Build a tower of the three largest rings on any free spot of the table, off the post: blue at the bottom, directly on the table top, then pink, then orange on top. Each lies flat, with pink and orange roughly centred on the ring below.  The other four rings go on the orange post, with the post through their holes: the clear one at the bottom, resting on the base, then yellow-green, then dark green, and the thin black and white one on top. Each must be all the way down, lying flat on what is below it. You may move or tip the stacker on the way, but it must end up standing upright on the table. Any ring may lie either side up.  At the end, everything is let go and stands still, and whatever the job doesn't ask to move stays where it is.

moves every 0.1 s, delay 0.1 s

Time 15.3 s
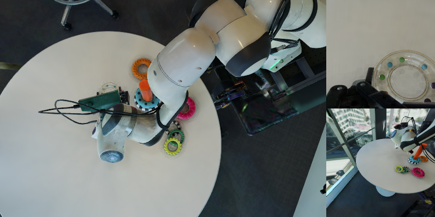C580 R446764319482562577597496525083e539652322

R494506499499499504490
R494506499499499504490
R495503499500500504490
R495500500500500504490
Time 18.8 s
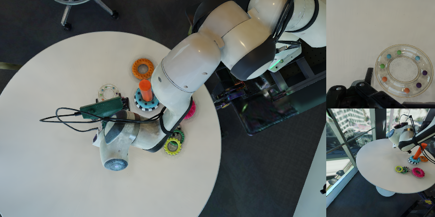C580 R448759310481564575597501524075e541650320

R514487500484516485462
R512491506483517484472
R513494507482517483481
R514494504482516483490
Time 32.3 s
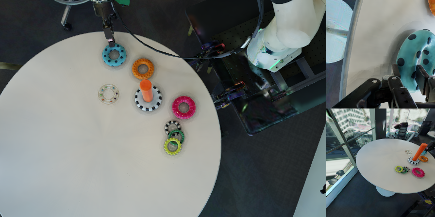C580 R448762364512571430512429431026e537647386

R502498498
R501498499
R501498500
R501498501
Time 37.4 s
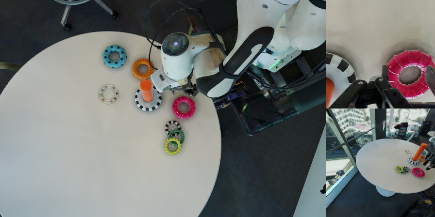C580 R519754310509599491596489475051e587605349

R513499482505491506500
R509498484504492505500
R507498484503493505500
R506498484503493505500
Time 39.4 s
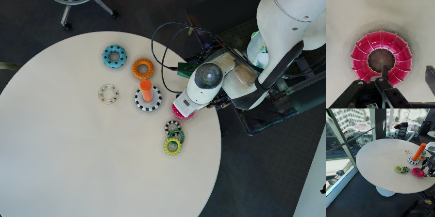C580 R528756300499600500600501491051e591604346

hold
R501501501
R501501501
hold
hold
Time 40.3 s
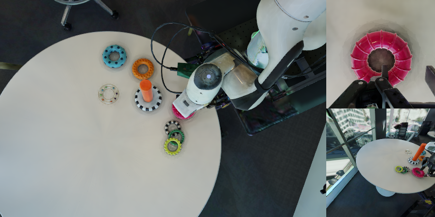C580 R529756300500600501600500491051e589605346

R500521500
R498520499
R497519498497501500500
R496517497497501501500
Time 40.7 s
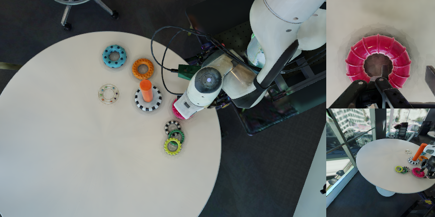C580 R530760301501600503600499491051e585606346

R496515497497501501500
R497514497
R497513496
R497513495
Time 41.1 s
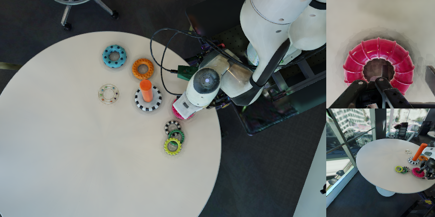C580 R529764301501600502600499491051e580607346

R498510495
R499508494
R499505494
R499503494
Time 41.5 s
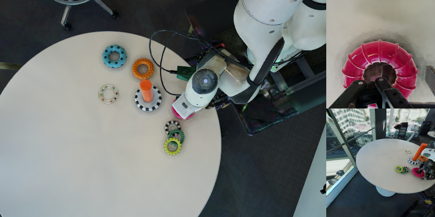C580 R529766301501600502600499490051e577608346

R499502495
R499502495
R500502497
R501502499
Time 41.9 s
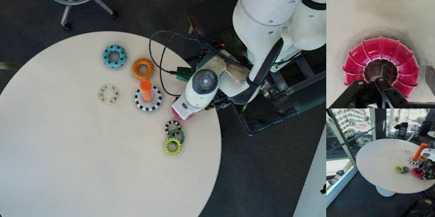C580 R528766300500600501600500491051e576608346

hold
hold
hold
hold
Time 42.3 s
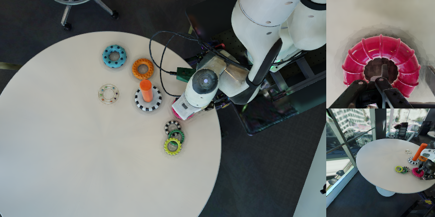C580 R528767300500600500600500490051e576609346

hold
hold
hold
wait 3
R499498500500499500460
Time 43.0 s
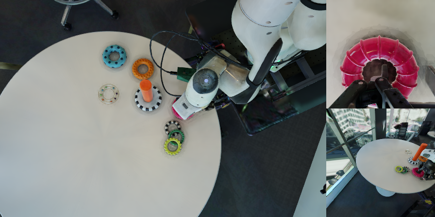C580 R529767300501600500600499491051e576608346

R499498500500499500460
R499498500500499500460
R499499500500499500463
R500499500500499500471
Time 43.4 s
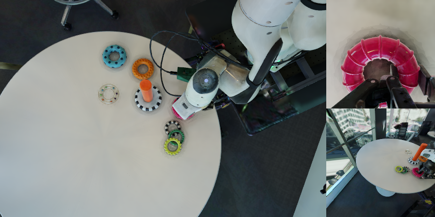C580 R528766300500600500600500491028e576608346

R500499501500499500472
R500499501500500500472
hold
hold
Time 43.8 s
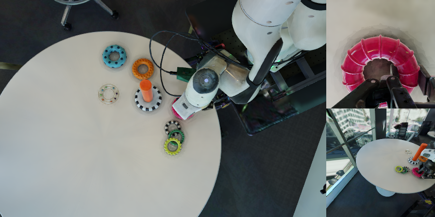C580 R528766300500600500600500491028e577608346

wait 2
R501491500
R501482500
R496468509
R491456520
R483450537
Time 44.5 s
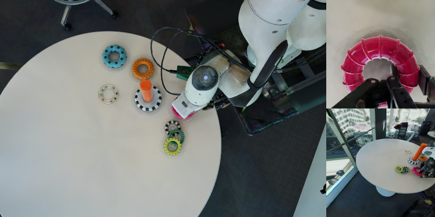C580 R528760301501600498599498490028e584606346

R478448549503499501490
R475449556502499501490
R473451559
R473461552
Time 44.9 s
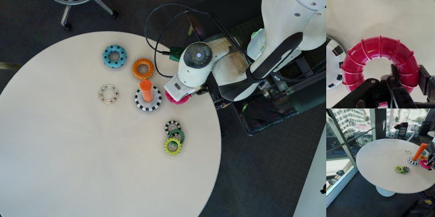C580 R520746315500600500600500491028e600603348

R473470544
R472478537
R478486523
R473492522
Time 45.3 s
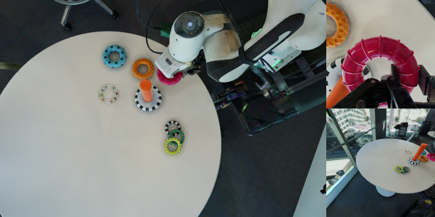C580 R512738328498600499599502490028e606603350

R468496523
R461498527
R467501521501499497490
R464504522500499496490
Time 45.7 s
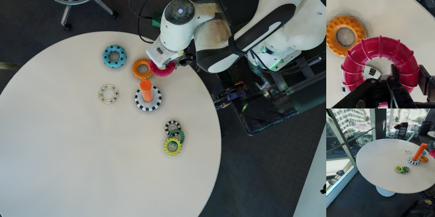C580 R505736335497600500599503490028e602603351

R461505523500499496490
R456505527500499496490
R464506522500500496490
R461509520500500496490
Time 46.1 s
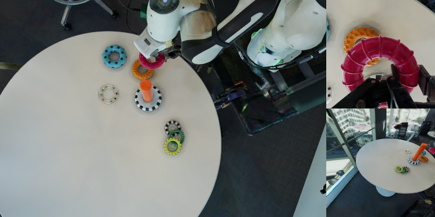C580 R495735342497600500600503491028e594603353

R458512519500500496490
R453513520501499497490
R461513517501499497490
R459517516500500496490
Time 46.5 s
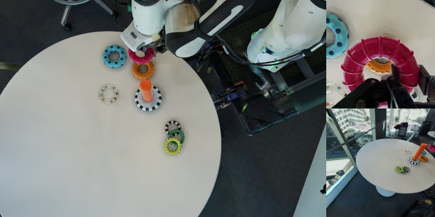C580 R485736346497600500600503491028e585605356

R456520514500500496490
R451522514501500496490
R459520512501500496490
R458524512501500496490
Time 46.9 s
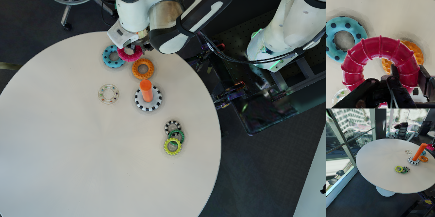C580 R475739349497600499600503491028e575608359

R457527513501500497490
R455529514501500497490
R462527513501501497490
R471531511502501497490
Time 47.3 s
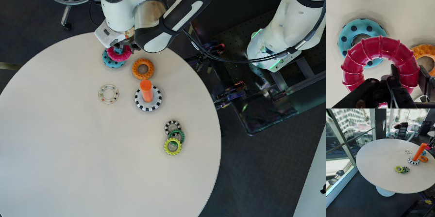C580 R465743351497600498600503492028e565612361

R480533509502501497490
R486533507502501497490
R488531506502501498490
R488528506
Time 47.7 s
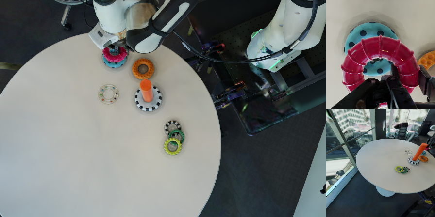C580 R462750351499600498600500492028e559616363

R488525506
R488523506
R489522506502502499490
R489522506503502499490
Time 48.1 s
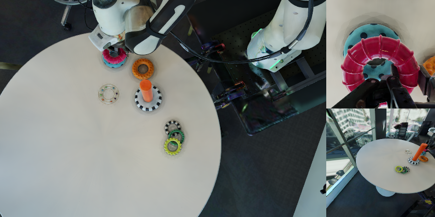C580 R461753352500600498600500492028e556618363

R489522505503502500490
R490520505503501500490
R491517504
R492515505502502500490
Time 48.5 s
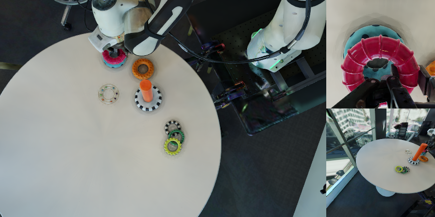C580 R460755352500600498600500493028e555619364

R492513505502502500490
R492513505503502500490
R493513505503502499490
R494512504
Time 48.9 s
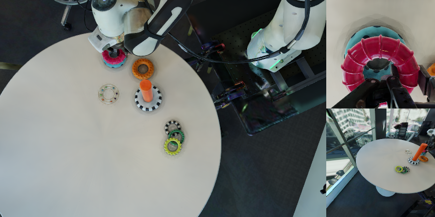C580 R460756353500600499600500492028e553620363

R495509502
R497505501
hold
R500498500
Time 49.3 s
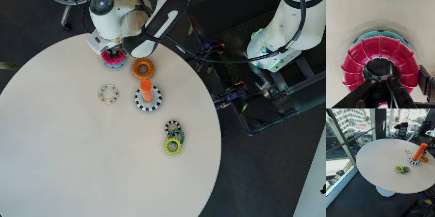C580 R458759353500600500600500491028e551622363

R502497500
R502498500
R502498500
R502498500
R502498500
R502498500
R502498500
R502498500
R502498501500500500522
R502498501500500500522
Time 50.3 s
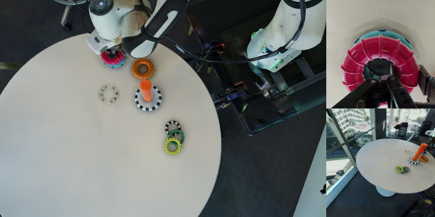C580 R458759353500600500600500491028e551622363

R503498501500500500522
R503499500500500500514
R503500500
R504501500
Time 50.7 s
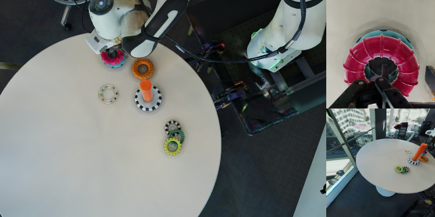C580 R458759353500600500600500491050e551622363

R504501500
R503500500
hold
hold
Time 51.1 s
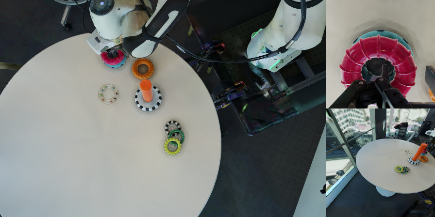C580 R459759353500600501600500491050e552622363

hold
hold
R499491500
R499482500
R505470498
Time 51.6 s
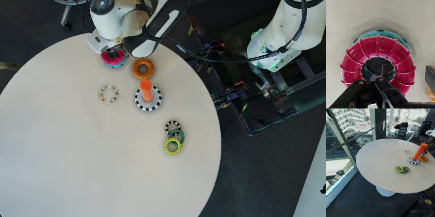C580 R458756353500600501600500491050e554620363

R511461495
R525469488
R537481482
R543493480
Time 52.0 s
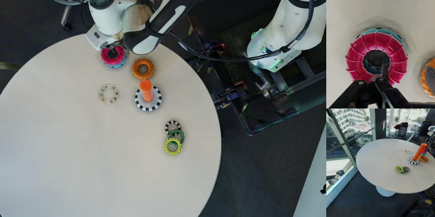C580 R462748352499600502600501491050e559616361

R546505479
R543511479
R538513480
R526510484498501502500
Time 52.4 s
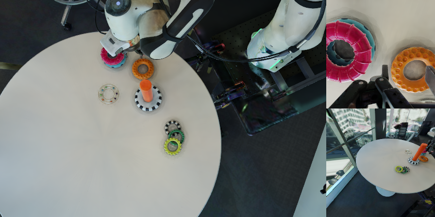C580 R476751347502600502600498492050e566612360

R520508486498501502500
R515506487498501502500
R513506487498501502500
R511506487498501502500
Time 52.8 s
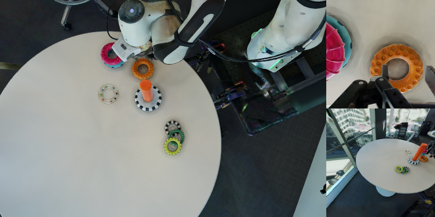C580 R483754345502600502600498491050e568611359

R509505488498500502500
R506504489498500503500
R504503489498501503500
R504502490498501502500
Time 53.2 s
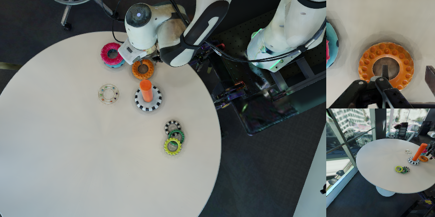C580 R486756344502600502600498492050e569610358

R504502489498501502500
R502501490498501502500
R499500490498501502500
R497499491498501502500
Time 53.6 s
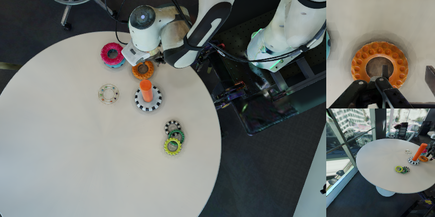C580 R489757343502600502600498492050e569610358

R496498492498501502500
R495498492498501503500
R495498492498500503500
R496498494
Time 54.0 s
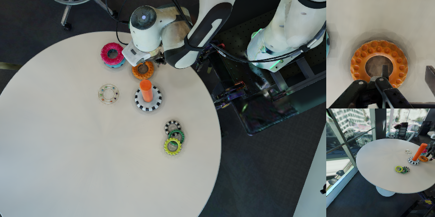C580 R488757342501600501600499491050e570610358

R498499496
R499499498
hold
hold
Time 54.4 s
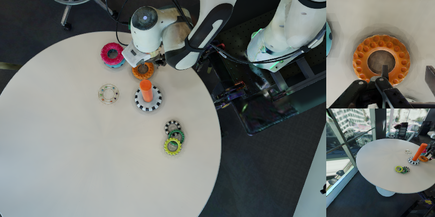C580 R488756341500600500600500491050e570610357

hold
R500508500
R500515499
R500519498
R499520498
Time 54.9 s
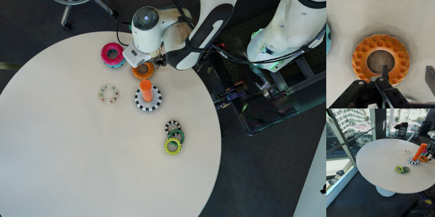C580 R488758340499600500600501491050e569610357

R498520499
R497519501
R496518502
R496517503
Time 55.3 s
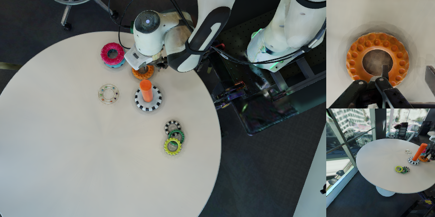C580 R489761339499600499600500492050e566611358

R495517503
R495517503
R495514503
R495511503
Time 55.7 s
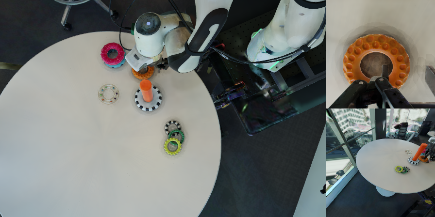C580 R489764339499600499600500492050e564613358

R494509503
R494507503
R494506502
R494505501
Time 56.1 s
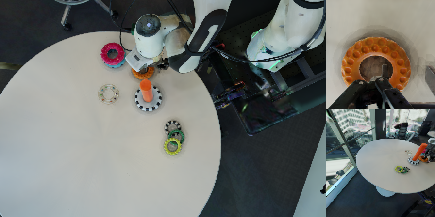C580 R489766340500600500600500492050e563613358

R496503500
R498501500
hold
hold
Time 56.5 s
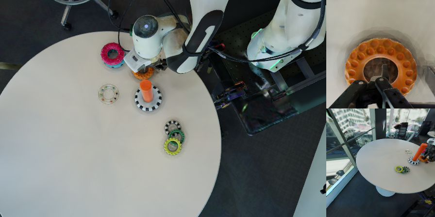C580 R487767340500600500600500491050e561614358

R501498500
R501498500
R501498500
R501498500
R501498500
R501498500
R501498500
R501498500500500499460
R501498501500500499460
R502499501500500499460
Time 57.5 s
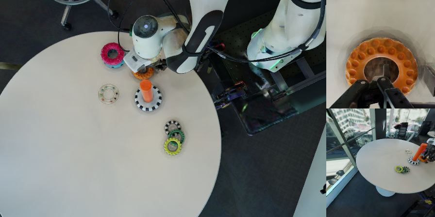C580 R487767340500600500600500491037e561614358

R502499501500500499463
R502499501500500499473
R502499500500500499480
R501499500500500500480
